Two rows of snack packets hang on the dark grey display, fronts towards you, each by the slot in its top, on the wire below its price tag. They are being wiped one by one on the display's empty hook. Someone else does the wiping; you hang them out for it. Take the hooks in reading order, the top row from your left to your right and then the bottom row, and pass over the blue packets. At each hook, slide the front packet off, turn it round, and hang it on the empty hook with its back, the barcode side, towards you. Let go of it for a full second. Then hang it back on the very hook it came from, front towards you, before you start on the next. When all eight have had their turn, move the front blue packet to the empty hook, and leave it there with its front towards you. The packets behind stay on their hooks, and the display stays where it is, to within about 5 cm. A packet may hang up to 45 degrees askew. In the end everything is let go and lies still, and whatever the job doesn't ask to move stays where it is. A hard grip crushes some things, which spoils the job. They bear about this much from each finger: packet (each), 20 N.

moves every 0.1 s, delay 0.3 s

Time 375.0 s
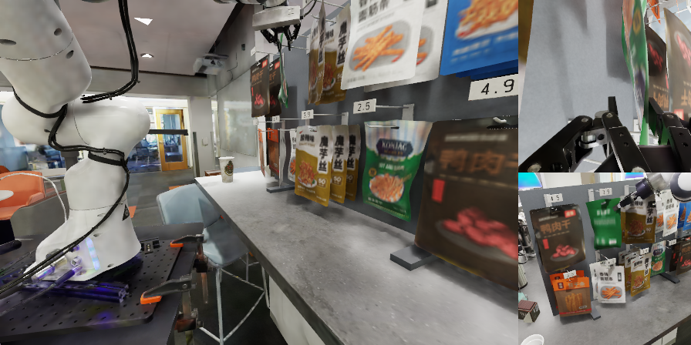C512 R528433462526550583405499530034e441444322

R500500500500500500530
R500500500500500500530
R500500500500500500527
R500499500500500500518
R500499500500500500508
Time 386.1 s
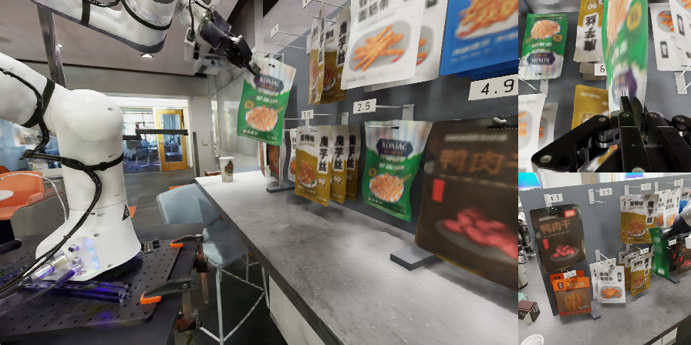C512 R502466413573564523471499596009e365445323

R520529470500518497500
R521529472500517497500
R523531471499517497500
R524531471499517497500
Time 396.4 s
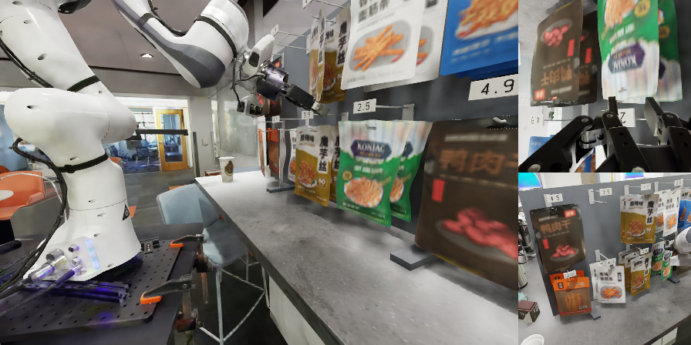C512 R542497377583553480525498597034e392418374

R508487468499502503500
R511485462499503503500
R509488470499502503500
R509487469499502503500
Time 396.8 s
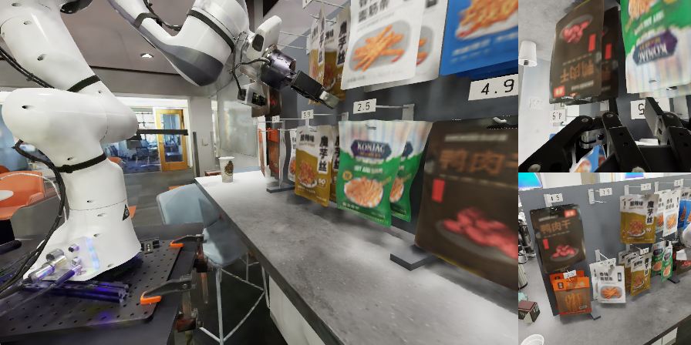C512 R544493366580555476530498595034e392418373

R508486470499502503500
R508485470499502502500
R507486474
R506490482498500502500
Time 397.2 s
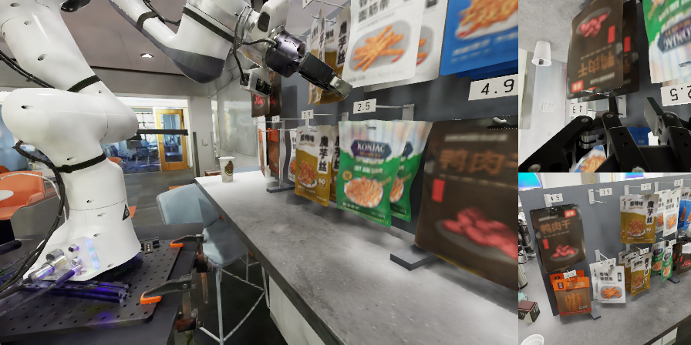C512 R546490357578557473534498594034e392418372

R508492487498500502500
R509494490498500502500
R510494492
R509495492
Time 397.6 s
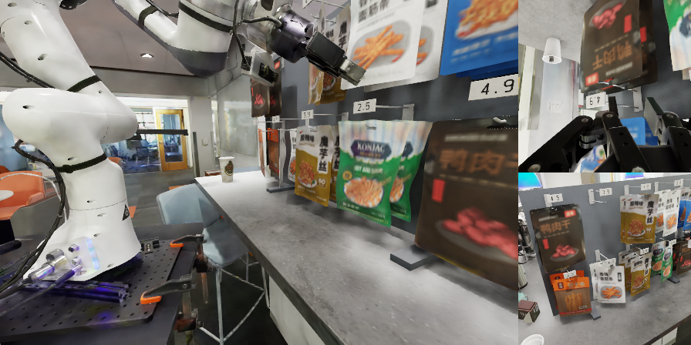C512 R547485349576558471537498593034e392418370

R509495493498499502500
R508495493
R508495494
R508496494
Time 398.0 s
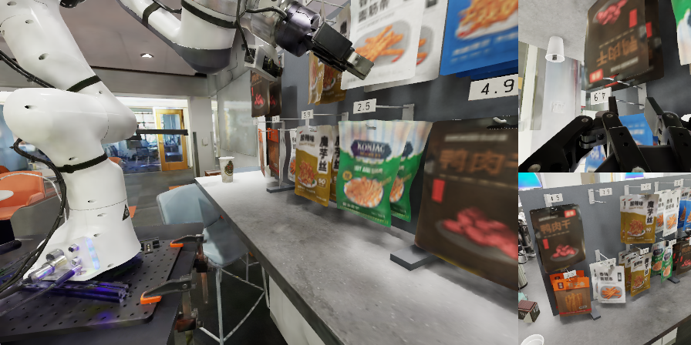C512 R549484346576558470538498592034e394417369

R506497496
R505498498
R504499500
R503499501
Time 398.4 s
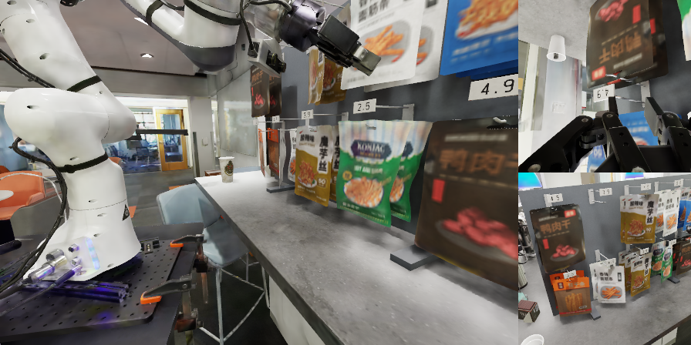C512 R551483344575559470538498592034e395417368

R503499501
R502499500
hold
hold
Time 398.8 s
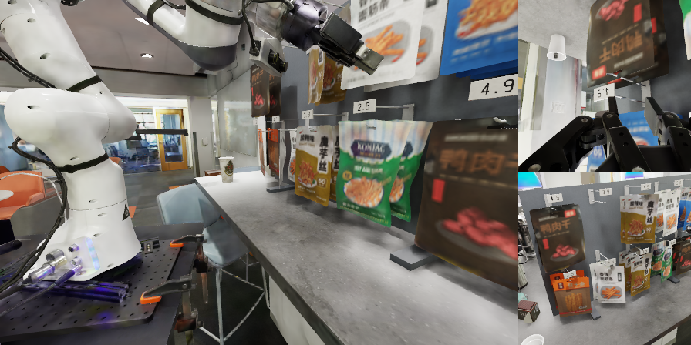C512 R551482344575559470538499593034e395417368

hold
hold
hold
R508505499500500500526
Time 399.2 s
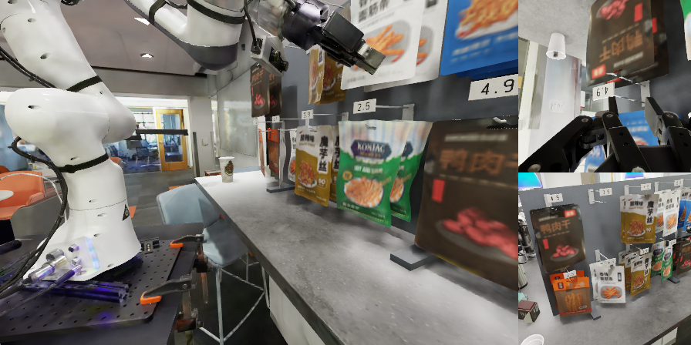C512 R552482344575559470537500593034e396417368

R515511499500500500526
R528518498500500500523
R538523499500500499514
R542524499501500498505
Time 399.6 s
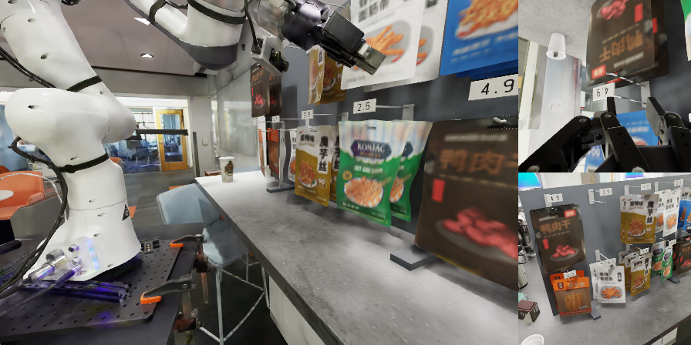C512 R552483344575559470537500593041e397417368

R546526500
R548526500502499497500
R545523501502499497500
R544522502502499497500
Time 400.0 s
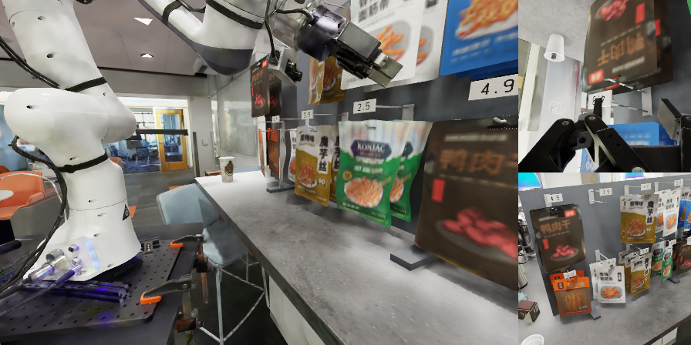C512 R562490343574560469538502593060e409417367

R542521503502499498500
R536517503502499498500
R530514503502499498500
R523511502502499497500
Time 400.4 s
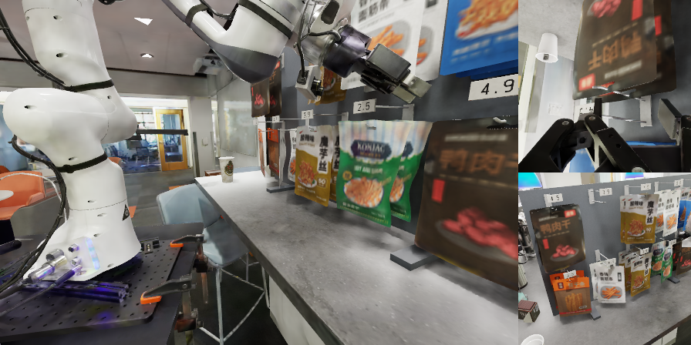C512 R572496343574559468538502592060e421419367

R518508501502499497500
R515507501502499497500
R514507502502499498500
R515510502502499498500
